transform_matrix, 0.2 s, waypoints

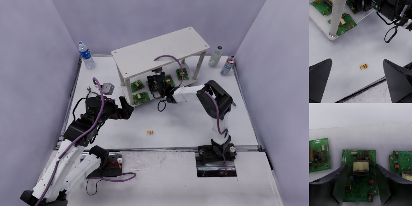R 438 -8 95, 89 24 -39, 26 -96 1, 48. L 189 162 251, 73 -54 -43, -39 -84 39, 88. Camera -204 70 941, 50 -7 -86, -10 -99 1
right matrix: 0.369 0.265 0.891 0.438 0.115 -0.964 0.239 -0.008 0.922 0.015 -0.387 0.095; gripper: 0.048
left matrix: 0.563 -0.390 0.728 0.189 0.114 -0.836 -0.536 0.162 0.818 0.385 -0.427 0.251; gripper: 0.088

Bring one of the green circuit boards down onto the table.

right matrix: 0.365 0.265 0.893 0.441 0.105 -0.964 0.243 -0.006 0.925 0.005 -0.379 0.097; gripper: 0.047
